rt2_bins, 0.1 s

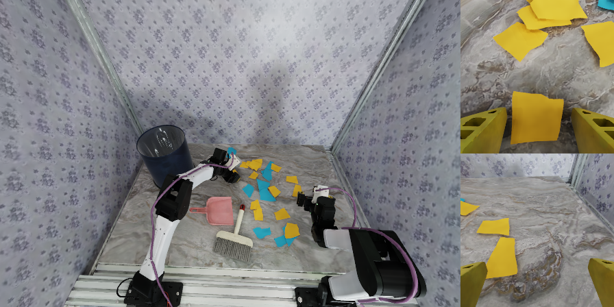R 375 -345 76, 90 -22 -39, -20 -98 7, 93. L 538 29 13, 41 -52 -75, -79 -62 0, 58. Camera -65 9 831, 68 4 -73, 4 -100 -2

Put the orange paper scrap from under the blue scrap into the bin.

0 128 128 128 128 128 128 0 128 128 128 128 128 128 117
